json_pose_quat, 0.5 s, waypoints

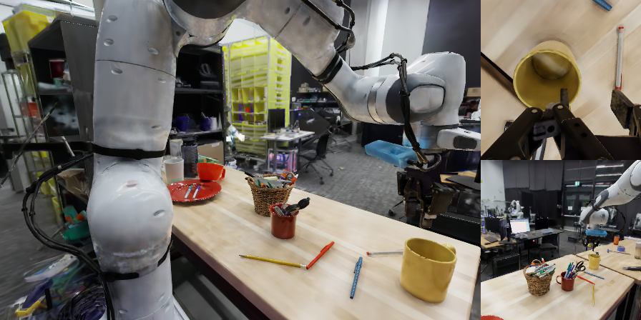R 518 -293 151, 3 -5 -100, 70 71 -2, 45. Camera -101 -386 409, 65 72 -24, 75 -67 0
{"arm": {"position": [0.518, -0.293, 0.151], "rotation": [0.023, 0.377, 0.926, -0.018], "gripper": 0.045}}

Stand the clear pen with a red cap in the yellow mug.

{"arm": {"position": [0.598, -0.284, 0.108], "rotation": [-0.115, 0.326, 0.938, 0.037], "gripper": 0.044}}
